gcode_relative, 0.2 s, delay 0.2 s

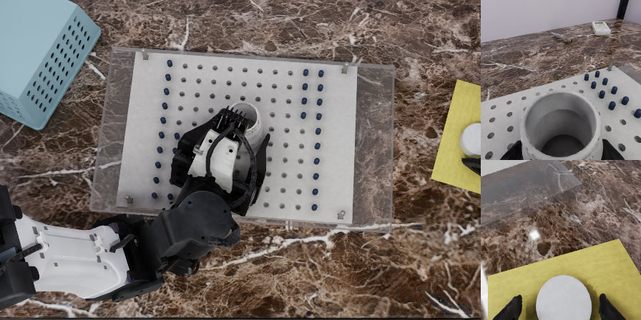R 266 -313 20, 44 66 -61, 81 -58 -3, 65. L 268 5 60, 87 -40 -28, -42 -91 -2, 63. Camera 0 -4 875, 27 1 -96, 0 -100 -1

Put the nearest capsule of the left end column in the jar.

T1 G91 G1 X9.5 Y-8.5 Z41.0 A-2.4 B-8.5 C-3.0 S65.5
T2 G91 G1 X0.0 Y-0.3 Z25.7 A-2.9 B-1.1 C0.3 S63.8
